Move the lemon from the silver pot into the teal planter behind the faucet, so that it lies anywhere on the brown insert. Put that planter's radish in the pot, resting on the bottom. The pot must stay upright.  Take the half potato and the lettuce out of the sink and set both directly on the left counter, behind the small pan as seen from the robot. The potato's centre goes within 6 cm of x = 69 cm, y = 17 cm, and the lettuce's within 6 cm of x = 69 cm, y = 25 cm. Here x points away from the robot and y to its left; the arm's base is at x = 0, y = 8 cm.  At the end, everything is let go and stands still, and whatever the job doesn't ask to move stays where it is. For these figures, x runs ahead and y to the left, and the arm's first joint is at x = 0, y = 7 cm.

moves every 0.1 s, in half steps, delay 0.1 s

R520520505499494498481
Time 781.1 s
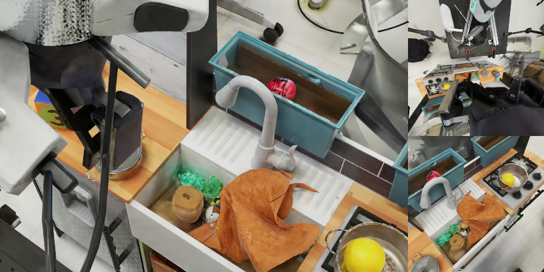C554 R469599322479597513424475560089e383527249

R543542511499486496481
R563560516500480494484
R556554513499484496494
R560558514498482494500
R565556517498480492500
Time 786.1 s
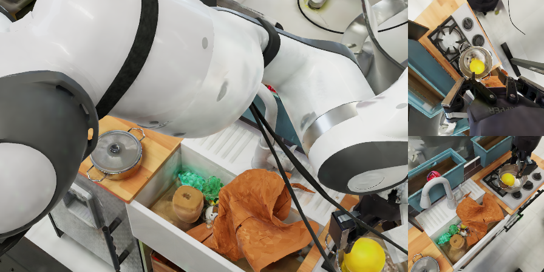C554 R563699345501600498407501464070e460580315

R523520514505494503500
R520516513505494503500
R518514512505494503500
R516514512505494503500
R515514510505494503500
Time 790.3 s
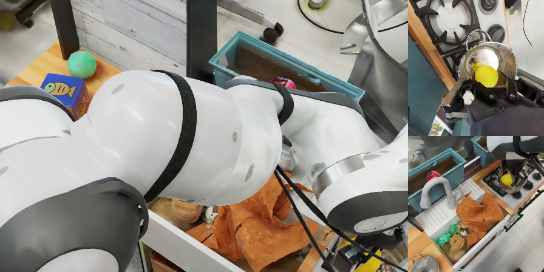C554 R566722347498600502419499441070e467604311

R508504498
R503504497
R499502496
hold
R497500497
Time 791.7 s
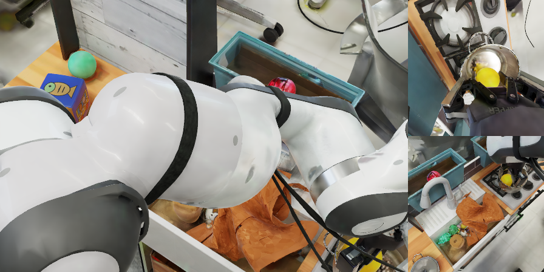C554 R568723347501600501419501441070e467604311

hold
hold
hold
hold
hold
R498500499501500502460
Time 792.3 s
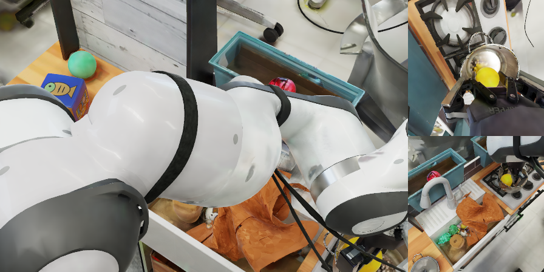C554 R568723347501600501419501441070e467604311

R498500501501500502460
R498500501501500502460
R498500499501500502460
R498502499499500502460
R498502499499500502460
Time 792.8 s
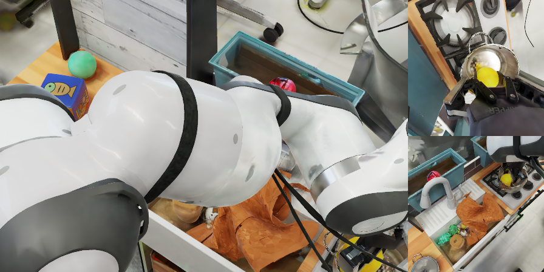C554 R568723347501600501419501441060e467603311

R498502499501500502460
hold
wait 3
R502454499
R502406499
R499372513502504499490
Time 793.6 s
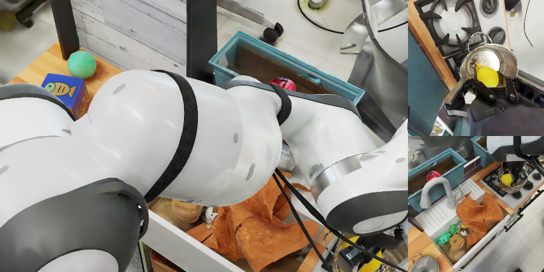C554 R567722347500600501419501441060e467603311

R491352521502508499490
R481374536508522500490
R472408547512534499490
R465438560516544500490
R465454568520550497490
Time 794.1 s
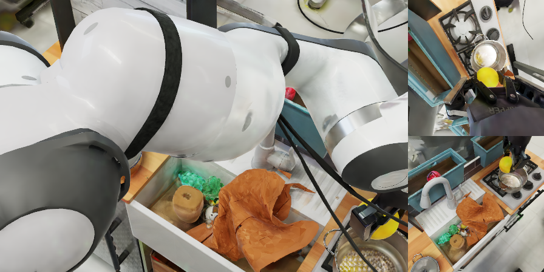C554 R568699353501600506413504451060e464587312

R473456574521552494490
R478454577523552492490
R480448578523554492490
R482444576523554492490
R483446573523554492490
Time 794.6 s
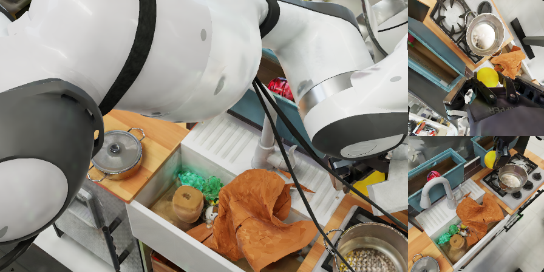C554 R563692368505598518402509481060e460579315

R484446569523554492490
R487454564523556492490
R488460560523556492490
R486466562521556494490
R485470566521554494490
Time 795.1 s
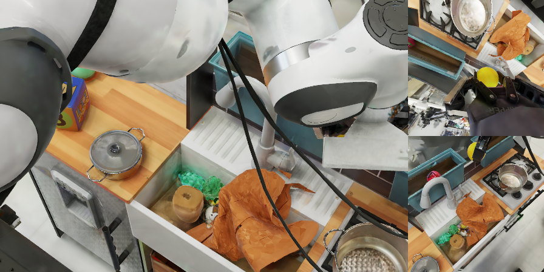C554 R560684383514595528402510515060e454573319

R484476575520548497490
R485482579518542497490
R488486574516538498490
R497490557512530497490
R505498546509526495490
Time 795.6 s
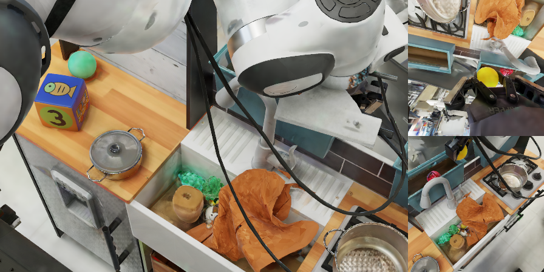C554 R554681399519592534409504540060e450572324

R511504539509524493490
R516506535509522493490
R519508532506520492490
R523506529506516492490
R525504528506514492490
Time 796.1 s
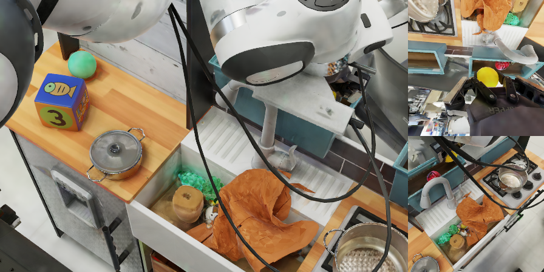C554 R550682406521591536414500550060e448573327

R527502528506514492490
R526502526506514490490
R526502526506512490490
R525502524504512491490
R526502520504508491490
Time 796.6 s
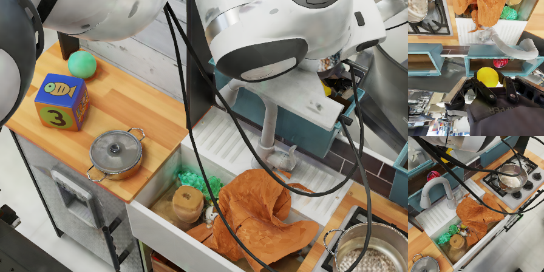C554 R549682409522591537416498555060e447574328

R529500515503508489490
R530500510503506489490
R529498508501506489490
R527498509501506489490
R527498509501504489490
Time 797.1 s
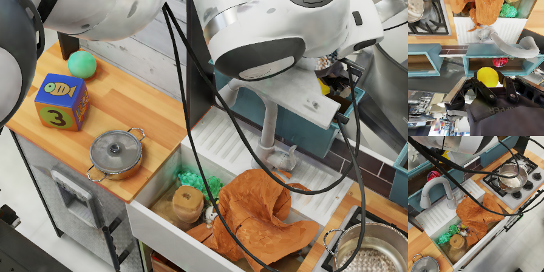C554 R549683410523590537417498556060e447575329

R523500508502504491490
R514502506500502494490
R509502504
R504500501
hold
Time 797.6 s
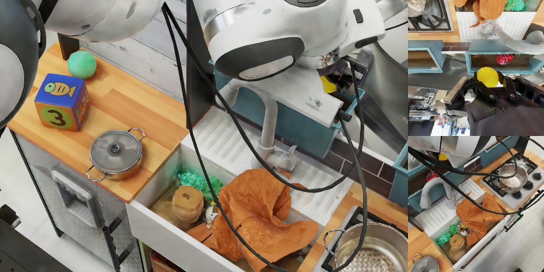C554 R553683412527589537418501558060e446578331

hold
R499498496
R497498497
R497500497
R497500497
R497500497
R497500497
R497500497
R497500497
R497500497
R497500497
R497500497
R496500499
R496500499
R496498499
R496498499
R496516499499500502490
R496536499497500505490
R498534499
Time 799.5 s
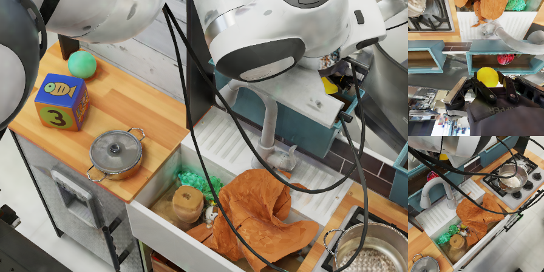C554 R553684411527589536419501558060e447578331

R500542500
R504544501497498503490
R507544504
R510534507
R513530511498498501490
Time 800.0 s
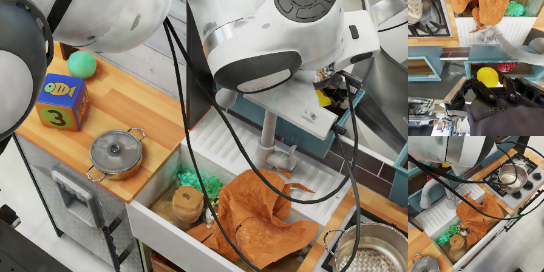C554 R551690410525590535419500558060e447581331

R514526513
R514524513
R514526513498498501490
R514526513
R516528512
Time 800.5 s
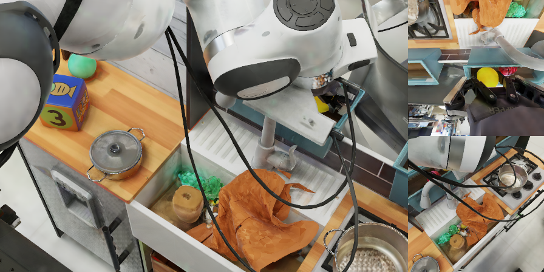C554 R551694410524591534418500558060e448583332

R515522510
R513518511
R513512511
R512508513
R511506511
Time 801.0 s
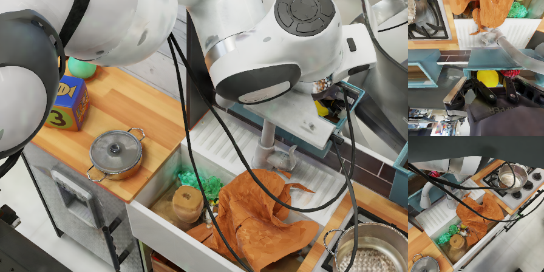C554 R551696410524591534418500558060e449586332

R511506511
R511506509
R510504507
R508502506
R503500503
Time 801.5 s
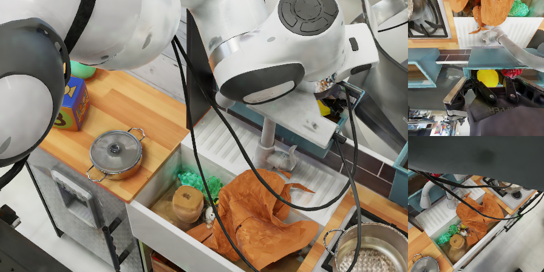C554 R552697411524591534418500557060e449588332

hold
hold
hold
hold
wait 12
R498498499498500501514
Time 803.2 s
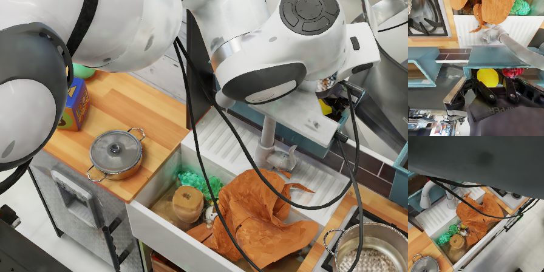C554 R553697411524591534418501557060e449589332

R498498499498500501509
R498498499498500501509
hold
hold
hold
